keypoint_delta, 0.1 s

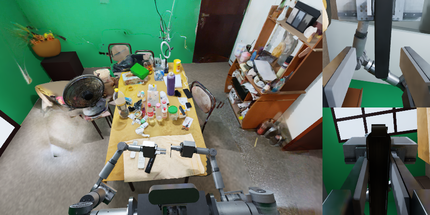R 62 1056 517, -99 -5 11, -6 99 -13, 16. L 1 1054 487, 99 4 -11, 5 -99 14, 34. Camera 1266, -2 75 66, 100 2 0

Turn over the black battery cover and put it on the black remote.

R500500500500506499500494501 L534494499501497499500506499
